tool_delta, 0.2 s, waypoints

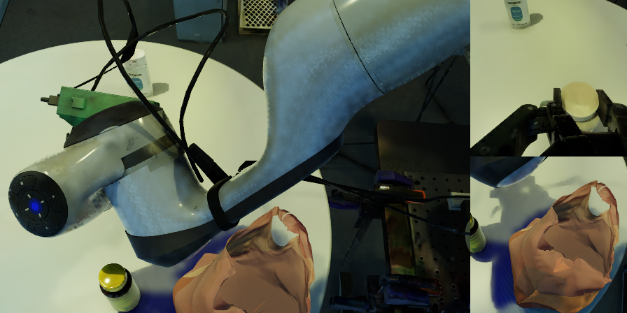R -146 679 448, 15 74 66, 98 0 -21, 40. Camera 815, 0 84 54, 100 0 0

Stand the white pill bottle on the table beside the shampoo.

R469465495505512493460
